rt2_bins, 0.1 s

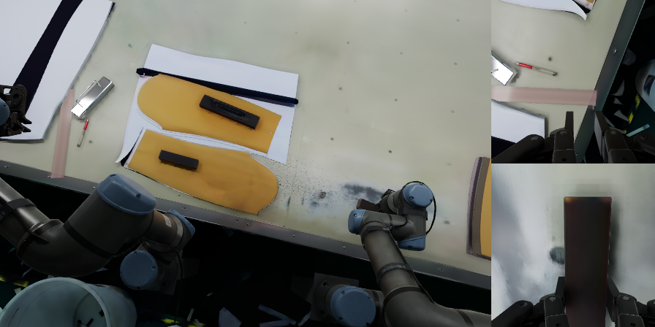R 345 -463 19, 0 0 -100, -97 24 0, 37. L 361 731 356, 0 0 -100, -97 -26 0, 21. Camera 84 10 1261, 28 5 -96, 16 -99 0

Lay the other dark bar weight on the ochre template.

0 128 128 134 128 129 128 255 128 128 128 128 128 128 194
